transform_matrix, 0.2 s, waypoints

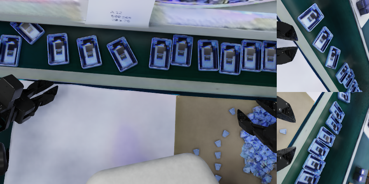R 311 -307 121, 62 35 -71, 52 -85 4, 60. L 333 296 105, 57 -41 -71, -60 -80 -1, 13. Camera 185 18 953, 17 1 -98, 7 -100 0
right matrix: 0.590 0.524 0.615 0.311 0.393 -0.851 0.348 -0.307 0.706 0.037 -0.708 0.121; gripper: 0.060
left matrix: 0.567 -0.599 0.566 0.333 -0.435 -0.801 -0.412 0.296 0.700 -0.012 -0.714 0.105; gripper: 0.013

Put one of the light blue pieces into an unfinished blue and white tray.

right matrix: 0.591 0.546 0.593 0.305 0.413 -0.837 0.359 -0.304 0.692 0.033 -0.721 0.115
left matrix: 0.567 -0.577 0.588 0.339 -0.412 -0.817 -0.404 0.282 0.713 -0.014 -0.701 0.100; gripper: 0.012
